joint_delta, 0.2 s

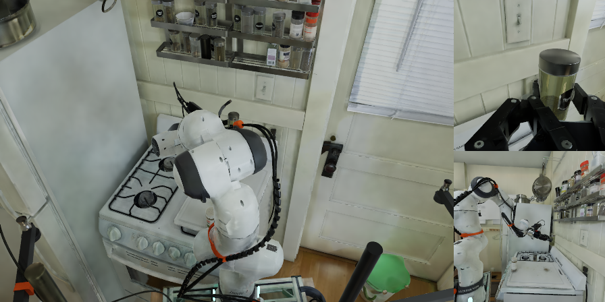R joints -16 -8 35 -139 -88 113 -50, 559 -34 336, 56 -80 -20, -82 -57 0, 43. Camera -558 76 1236, 73 -6 -68, -8 -100 0

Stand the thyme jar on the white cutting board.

R505536515477466476557461
